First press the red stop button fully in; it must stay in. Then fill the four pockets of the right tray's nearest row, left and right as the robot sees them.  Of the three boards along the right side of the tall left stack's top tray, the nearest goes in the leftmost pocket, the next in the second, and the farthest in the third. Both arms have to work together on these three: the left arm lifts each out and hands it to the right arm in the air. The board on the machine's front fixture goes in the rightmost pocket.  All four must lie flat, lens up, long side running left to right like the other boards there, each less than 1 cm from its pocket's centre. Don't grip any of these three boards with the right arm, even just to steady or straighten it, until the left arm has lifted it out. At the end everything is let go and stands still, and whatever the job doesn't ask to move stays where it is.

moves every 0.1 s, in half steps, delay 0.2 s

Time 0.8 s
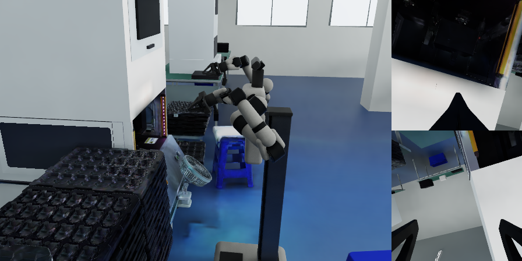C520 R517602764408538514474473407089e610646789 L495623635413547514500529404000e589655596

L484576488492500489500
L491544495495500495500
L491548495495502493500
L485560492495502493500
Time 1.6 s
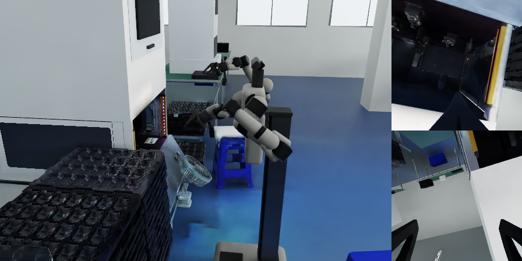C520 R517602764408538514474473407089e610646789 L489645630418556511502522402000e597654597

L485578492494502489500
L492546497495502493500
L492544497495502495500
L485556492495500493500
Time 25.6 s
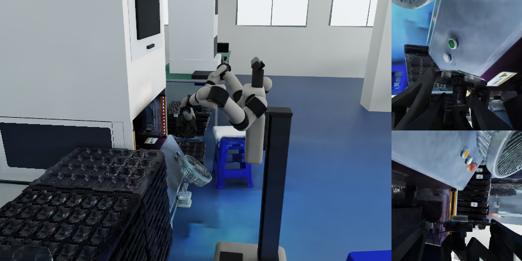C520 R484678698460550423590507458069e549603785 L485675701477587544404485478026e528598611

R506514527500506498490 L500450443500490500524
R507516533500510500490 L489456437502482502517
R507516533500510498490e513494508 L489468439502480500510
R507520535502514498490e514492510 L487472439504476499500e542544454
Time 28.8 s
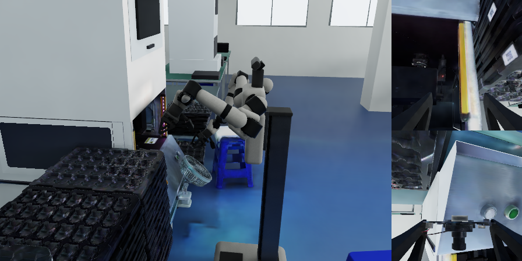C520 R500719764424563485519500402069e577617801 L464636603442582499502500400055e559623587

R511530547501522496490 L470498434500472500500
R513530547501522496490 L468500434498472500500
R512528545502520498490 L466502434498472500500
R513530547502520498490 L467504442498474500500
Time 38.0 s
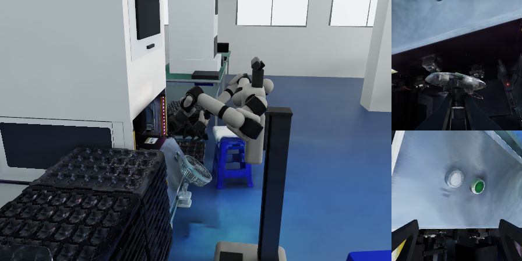C520 R489700744436565461554502416088e581620801 L472652640447582522452492413013e560624587

R503474451496480501500 L518532570496528499490
R501470451496480501500 L518532570494528499490
R503472453496480501500 L518530570493528497490
R501472453496480503500 L518530570493528497490
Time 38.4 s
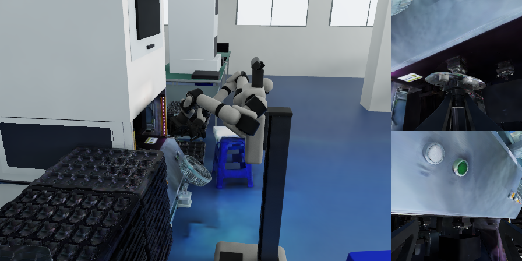C520 R489693734441563450566502425088e575615800 L475658656452582530435490425013e555620588

R501472453494482503500 L518530570494528499490
R501472453494482503500 L522532570494528499490
R501472453494482503500 L522532570493528497490
R502472455495482505500 L520532570493530497490
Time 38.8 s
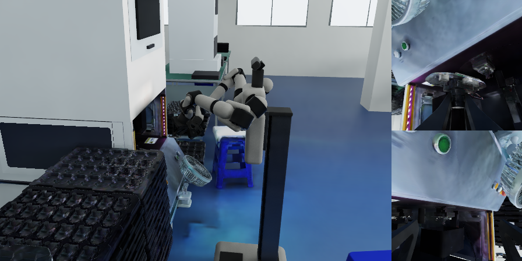C520 R488687725446560440575502434088e570611798 L478663670458583536422488438013e548613592

R502472455495482505500e478490489 L520532570493530497490
R500472458494482503500 L522534568493528497490
R500470458495482505500 L520532566494528499490
R501474462496484503500 L517528562496526499490
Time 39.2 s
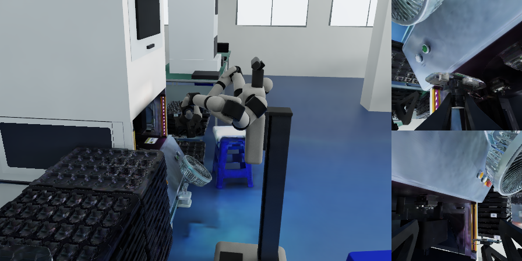C520 R489681717452556433582502443088e566608796 L481668682466585540413487453013e540608597

R500484474496490501500 L510516541498516498490
R499486478498490502500 L507512533498512500490
R501488478496490503500 L505512532498512500490
R501484476496492503500 L507512531498514500490
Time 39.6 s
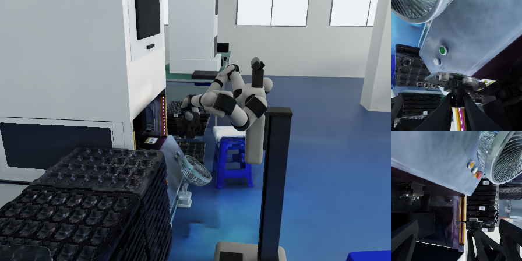C520 R488677711457554427587504451088e562605794 L484673692473586542407487466013e533604604

R500490484498494500500 L506508525498512500490
R500490486498494500500 L503506522498508500490e483480523
R498492488 L501504518498506500490e487480522
R500492488498496500500 L500504514498506500490
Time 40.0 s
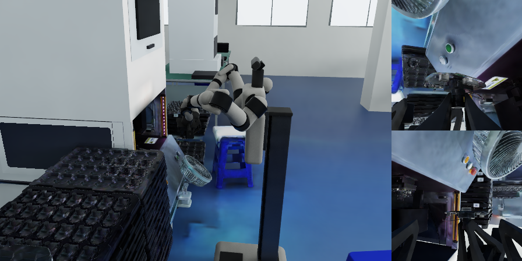C520 R488675708460553425589504455088e560604793 L485675697475587544405486473013e530602607

R500492488 L502502514500506500490
R500492488496496501500 L500502514500506500490
R499492490 L500502514498506500490
R499496494e491490493 L499502508
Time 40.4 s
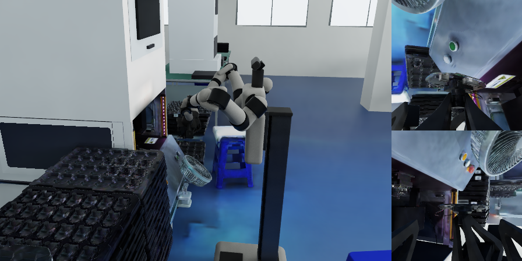C520 R488673706461552424590505457088e559603792 L486675700477587544404486477013e528600610

R501498496e493492495 L501500504
hold
L498498502
L498498502
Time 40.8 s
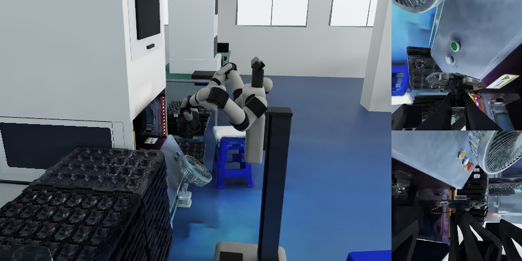C520 R488673706462551423590504457088e558602791 L486676700478587543403486478013e527600611

hold
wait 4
R496508488
R491516479
R490518475498498502500
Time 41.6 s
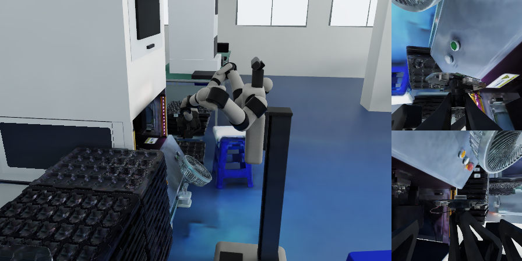C520 R488673705462551423590504457088e557602791 L486676701478587543403486478013e527600612

R495524482
R496520484
R497510490e482492486
R497508490e482490486
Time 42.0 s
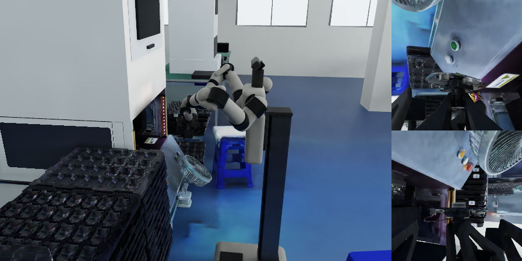C520 R487676701462551423591504459088e553602788 L486676701478587543403486478013e527600612

R497514492500502500500
R494510489
R492510489
R497510490
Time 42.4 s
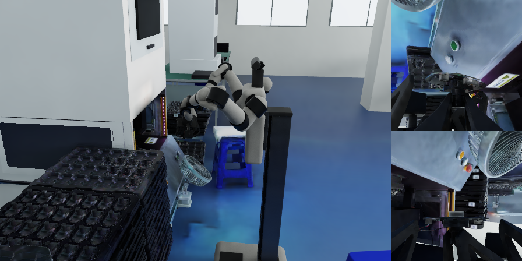C520 R486677699462550423591505458088e550602786 L486676701478587543403486478013e527600612

R499508494e489496492
R499502496e493494493
R500504502498502500463
R498502502498502500463
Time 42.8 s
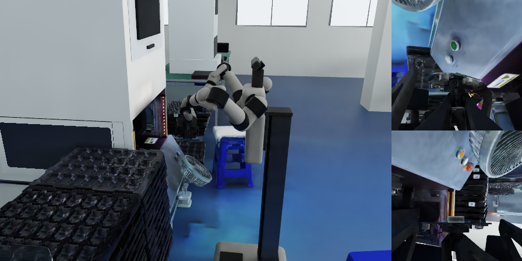C520 R486679698462550422591504458082e548602785 L486676701478587543403486478013e527600612

R498502502500502500476
R502502500500500500484
R500502500500500500484
R500502500500500500484
